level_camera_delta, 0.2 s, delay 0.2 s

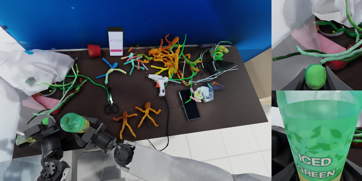R -153 553 41, -86 17 49, 50 1 87, 61. L -292 593 55, -48 38 79, 86 0 52, 29. Camera 626, 12 94 33, 99 -13 0

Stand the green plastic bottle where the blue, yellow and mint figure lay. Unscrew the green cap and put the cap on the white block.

R500500499500500500524 L500500500500500500523
